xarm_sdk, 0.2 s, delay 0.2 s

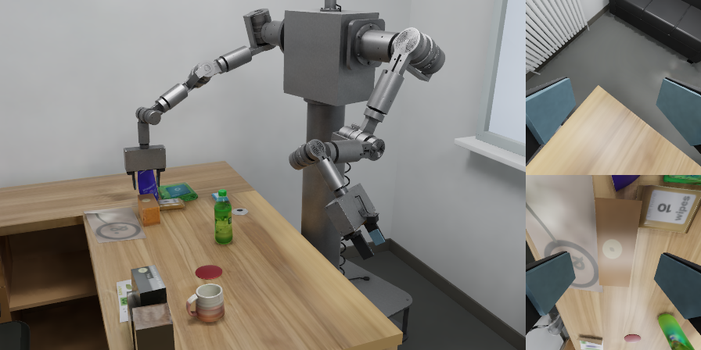R 521 -459 146, 2 -2 -100, -96 26 -2, 82. L 396 588 272, -21 56 -80, 92 39 3, 82. Base. Camera 1350 1396 908, -57 -75 -34, -80 60 0
right.set_servo_cartesian([521.1, -459.4, 146.3, -178.7, -0.6, -105.2])
right.set_gripper_position(850)
left.set_servo_cartesian([396.2, 587.6, 272.4, 178.2, -36.5, 114.1])
left.set_gripper_position(850)
base.move(0.0, 0.0, 0.0)

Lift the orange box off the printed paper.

right.set_servo_cartesian([519.4, -458.7, 137.6, -179.3, -0.3, -105.7])
left.set_servo_cartesian([395.7, 589.3, 270.6, 178.3, -36.5, 115.1])
